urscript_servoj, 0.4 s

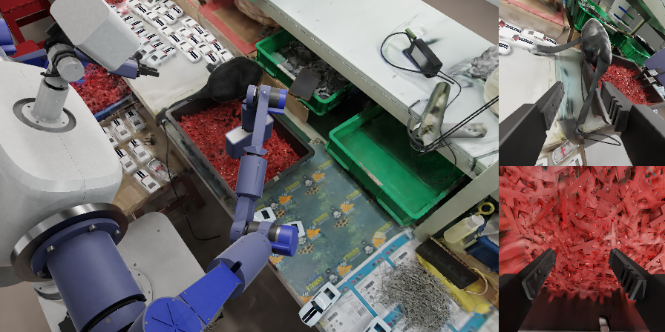R joints -7 103 51 -66 19 106 -46, 476 -11 87, -1 2 -100, 100 -1 -1, 54. L joints 71 57 -80 -129 -28 36 -28, 384 404 180, 77 -43 -47, -22 -87 43, 37. Camera 111 -485 1023, 31 40 -86, 80 -61 1
servoj([-0.1188, 1.8041, 0.8870, -1.1489, 0.3386, 1.8565, -0.8035]) # right
rq_move(88) # right
servoj([1.2348, 0.9873, -1.3877, -2.2437, -0.4871, 0.6321, -0.4814]) # left
rq_move(140) # left

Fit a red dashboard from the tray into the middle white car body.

servoj([-0.1083, 1.8018, 0.8616, -1.1306, 0.3521, 1.8410, -0.8519]) # right
rq_move(91) # right
rq_move(143) # left
